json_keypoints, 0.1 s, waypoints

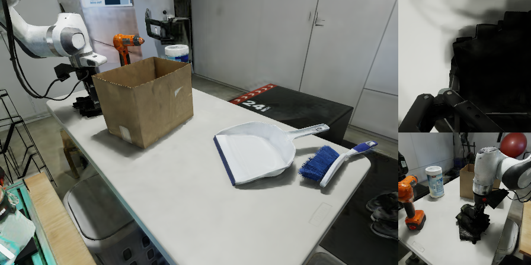R 412 356 33, -1 -1 -100, 18 98 -1, 74. Camera 144 -595 438, 56 63 -54, 73 -68 -3
{"arm": {"points": [412.6, 356.8, 152.7, 403.5, 309.6, 33.2, 420.2, 401.7, 32.3]}}

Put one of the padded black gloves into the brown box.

{"arm": {"points": [409.3, 352.1, 152.8, 405.2, 331.8, 32.9, 412.6, 372.3, 32.8]}}
